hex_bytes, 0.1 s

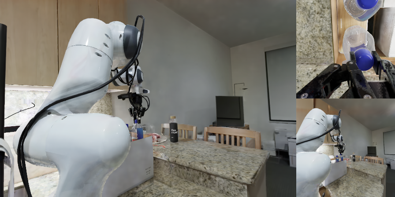R -74 111 965, 0 100 -2, -74 2 67, 30. Camera 465, 0 -3 100, 100 4 0

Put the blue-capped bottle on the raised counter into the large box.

801801824800800800FFF
